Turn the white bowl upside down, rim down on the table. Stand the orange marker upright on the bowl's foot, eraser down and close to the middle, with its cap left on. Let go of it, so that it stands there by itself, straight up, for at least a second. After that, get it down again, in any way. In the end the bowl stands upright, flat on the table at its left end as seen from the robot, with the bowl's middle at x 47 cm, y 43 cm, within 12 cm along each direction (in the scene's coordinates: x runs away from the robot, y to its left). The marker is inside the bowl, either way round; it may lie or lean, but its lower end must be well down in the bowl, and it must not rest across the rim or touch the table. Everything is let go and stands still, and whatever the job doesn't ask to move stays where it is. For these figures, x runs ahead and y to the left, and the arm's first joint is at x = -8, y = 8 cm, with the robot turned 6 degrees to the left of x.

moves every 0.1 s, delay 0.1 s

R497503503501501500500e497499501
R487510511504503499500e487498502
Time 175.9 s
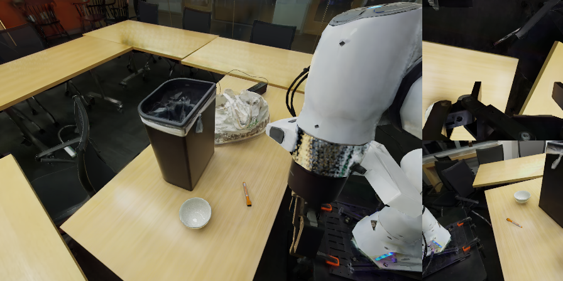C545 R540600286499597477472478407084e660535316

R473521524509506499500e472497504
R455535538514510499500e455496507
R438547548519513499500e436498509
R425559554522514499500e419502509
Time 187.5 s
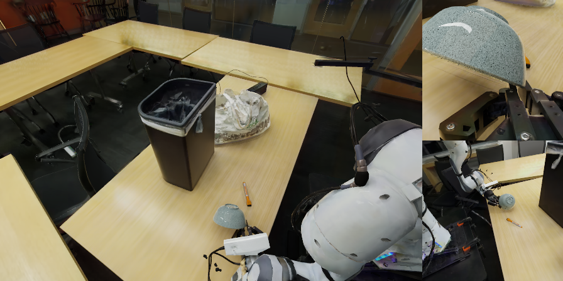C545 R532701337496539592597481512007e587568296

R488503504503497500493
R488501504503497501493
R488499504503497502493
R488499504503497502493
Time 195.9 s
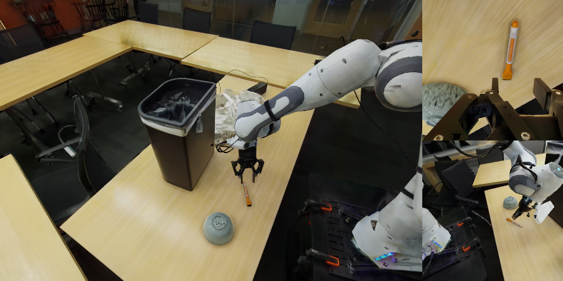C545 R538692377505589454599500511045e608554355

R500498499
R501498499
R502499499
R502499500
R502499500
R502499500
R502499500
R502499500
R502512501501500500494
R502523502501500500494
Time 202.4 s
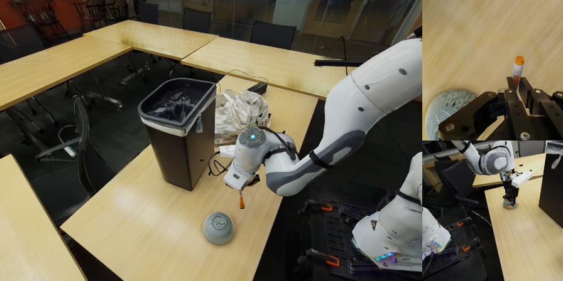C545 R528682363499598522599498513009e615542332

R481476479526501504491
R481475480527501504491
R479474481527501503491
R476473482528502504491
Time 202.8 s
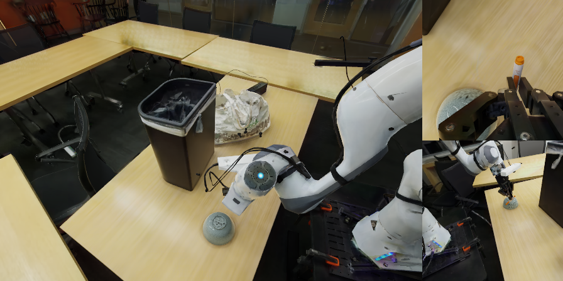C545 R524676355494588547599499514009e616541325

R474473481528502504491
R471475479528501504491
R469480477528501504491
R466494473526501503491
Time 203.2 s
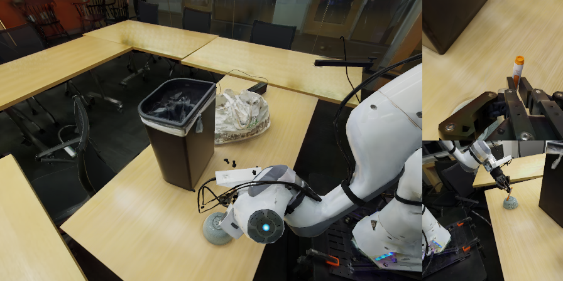C545 R520666348491572569599500513009e615542319

R465507471522501503491
R466516472518501502491
R469521477514501502491
R472521483511501502491
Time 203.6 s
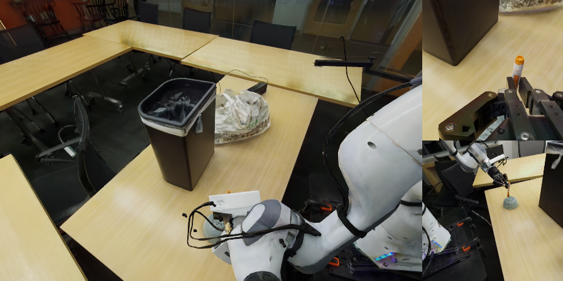C545 R515665340489555582599500514009e606547312

R476518487509502501491
R479515489507502501491
R482512489506501501491
R484511490505501501491
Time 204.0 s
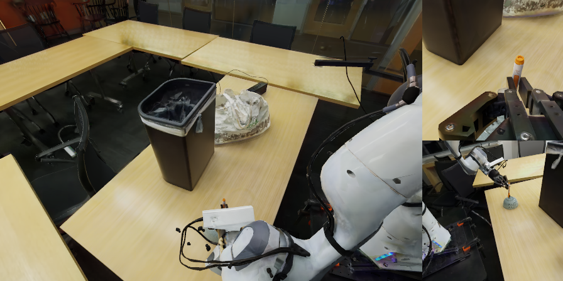C545 R511670336489549586599499513009e599553309

R487511492504501501491
R489512494503501501491
R490513495503500501491
R491511496503500501491
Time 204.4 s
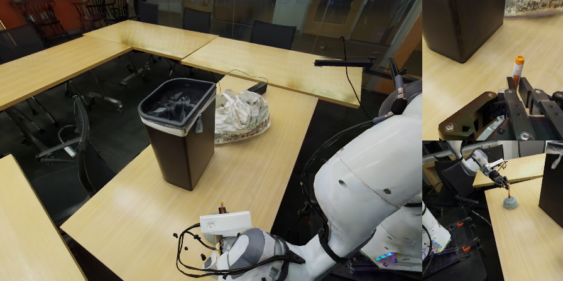C545 R509672335489548587599499513009e596555307

R491509496503500501491
R491507496
R491505496
R492504496
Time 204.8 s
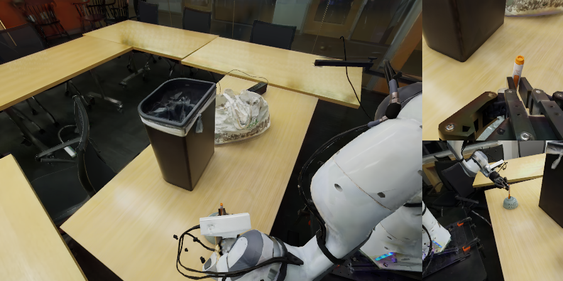C545 R509674335489547587599499513009e595556307

R492503496
R493504496
R495504498
R497503499
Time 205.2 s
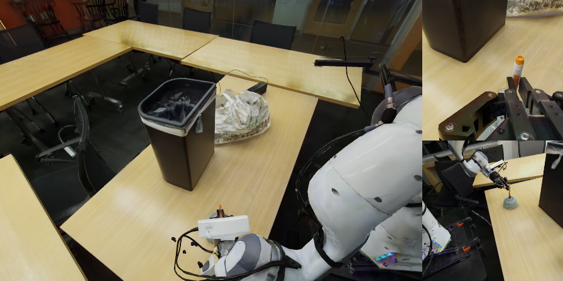C545 R507674334489546588599499513009e593558306

hold
hold
hold
R502499501
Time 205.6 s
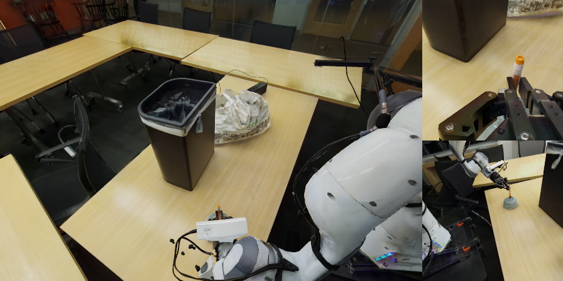C545 R507675334489545589599500513009e592559306

R502499501
R502499501
R502499501
R502499501
R502499501
R502499501
R502499501499500500540
R502499501499500500540
R502499500499500500540
R502499500499500500535
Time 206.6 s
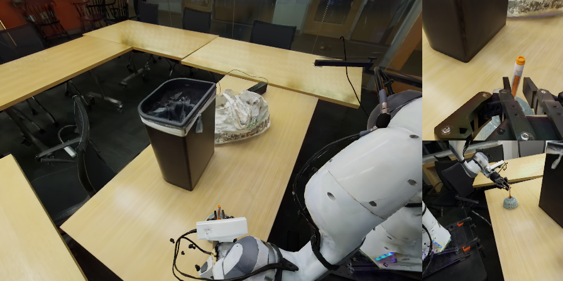C545 R507675334489545589599500513024e592559306

R501499500499500500527
R501500500499500500518
R500501500499500500510
hold
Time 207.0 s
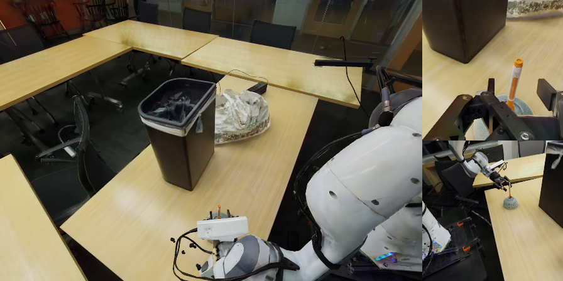C545 R507674334489545589599500513054e593558306

R500502499
R499502499
R499502499
hold
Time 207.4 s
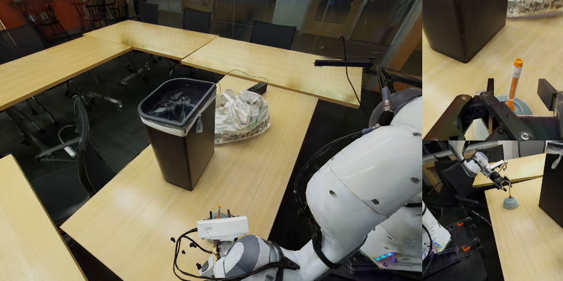C545 R507674334489545588599500513055e593558306

hold
hold
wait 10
R500500499500500500460
R500500499500500500460
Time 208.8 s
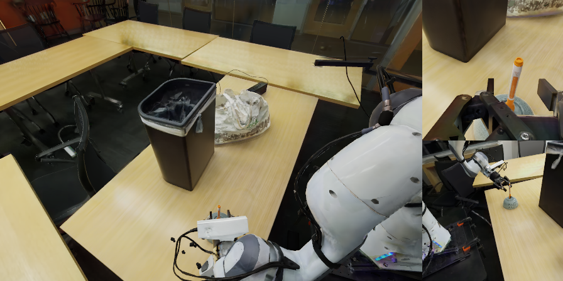C545 R507674334489546588599500513053e593558306

R500500499500500500460
R500500499500500500460
R500500499500500500467
R500500500500500500476
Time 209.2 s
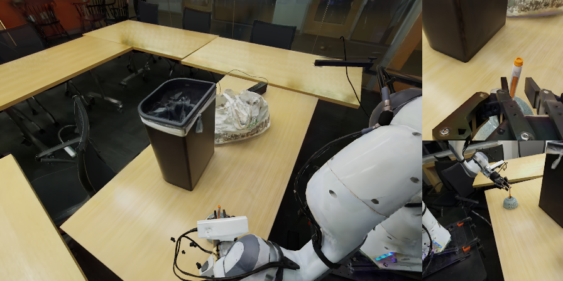C545 R507674334489546588599500513020e593558306

R500500500500500500485
R500500500500500500491
R500500500500500500491
R500500500500500500491
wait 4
R484490501500498500491
R468479502500496500491
R454481504500494500491
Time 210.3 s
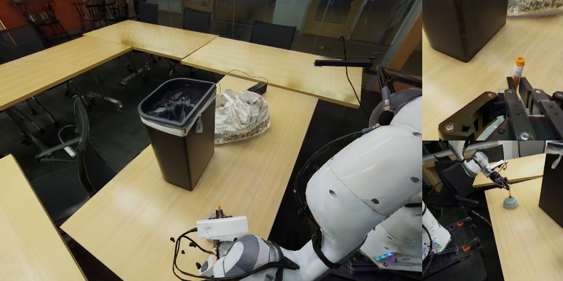C545 R506674334489546588599500513009e593558306

R446487506501493500491
R443496508501493499491
R456504508502495499491
R456512507503495499491
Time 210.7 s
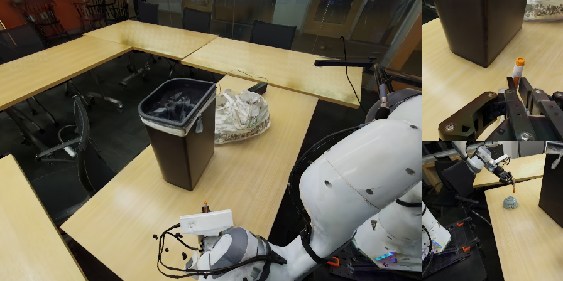C545 R494668334484547587598501517009e591560307

R453516506503494499491
R450518506503493499491
R450525506503493499491
R452529507503493499491
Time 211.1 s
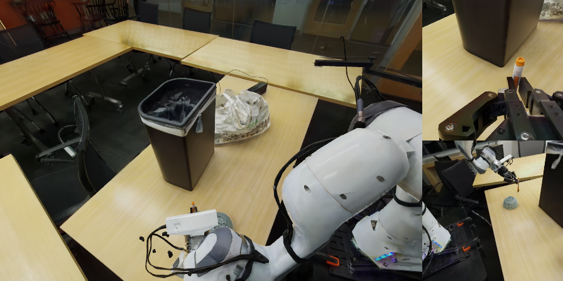C545 R483672335481547586598501521009e585566307

R457531506503494499491
R464527505503495499491
R470524504503495499491
R474520503503495500491
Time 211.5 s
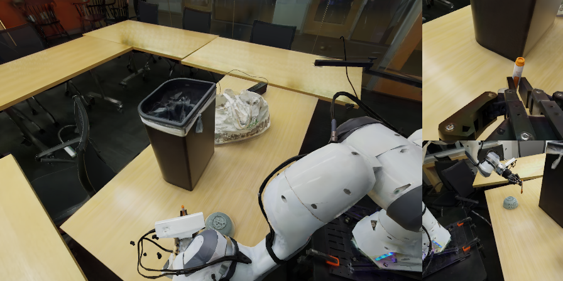C545 R474680336478547585597501525009e579575307

R477517503502496500491
R480514503502496500491
R482511503503496500491
R484509503503496499491
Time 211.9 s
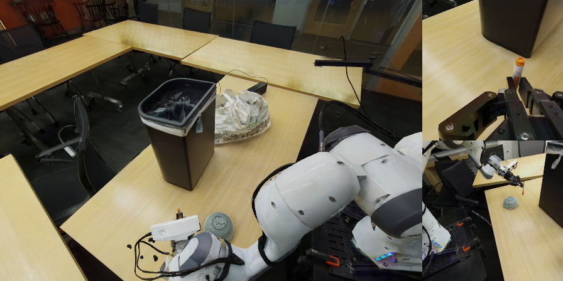C545 R470685336476548585596501527009e577580306

R487509503503497499491
R488510502503497499491
R489510502503497500491
R490509503503497500491
